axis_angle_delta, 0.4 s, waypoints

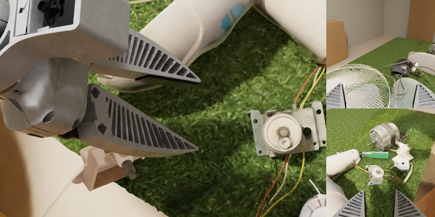R 673 -128 97, 68 -1 -74, -5 -100 -3, 49. L 345 259 194, 94 0 -34, 1 -100 1, 119. Camera 666 -386 796, -1 35 -94, 100 0 -1

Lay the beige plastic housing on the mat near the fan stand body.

right position: -9.1 -3.6 -1.5; rotation: -0.48 -0.02 0.88 29.6; gripper: 5.4
